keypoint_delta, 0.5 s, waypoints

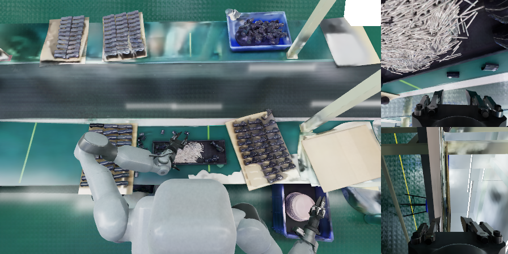R 728 1267 13, 50 0 86, 0 -100 0, 39. L -57 1232 386, 38 57 73, -88 0 47, 44. Camera 1285, -1 94 33, 100 1 0

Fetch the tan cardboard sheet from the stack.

R499501500501504499501495499 L495479489496501502504501498
